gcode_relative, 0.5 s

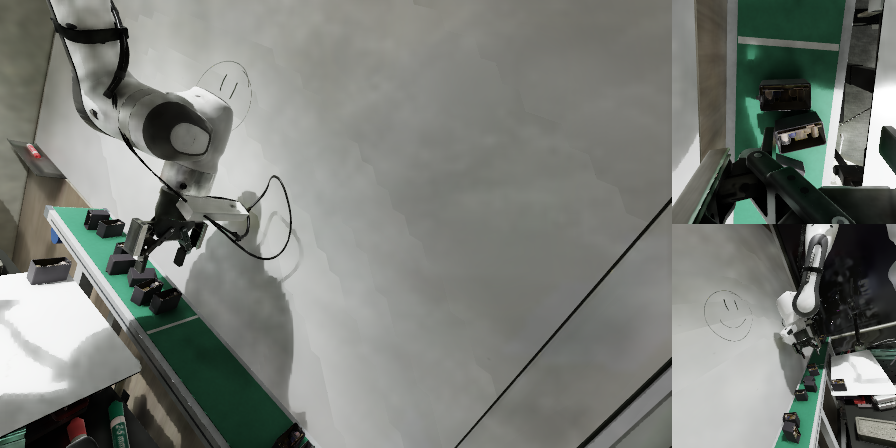R 440 -2 151, -3 -9 -100, -100 -3 4, 77. Camera 92 -425 511, 91 34 -23, 41 -79 45

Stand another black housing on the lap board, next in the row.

G91 G1 X7.2 Y-7.9 Z-45.5 A1.4 B-0.2 C-0.1 S76.5
